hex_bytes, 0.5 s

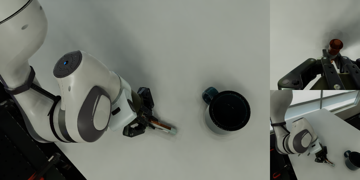R 43 981 192, 52 83 -19, 34 0 94, 17. Camera 1002, 0 96 28, 100 0 0

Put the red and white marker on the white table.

7FF8008018027F98040D2
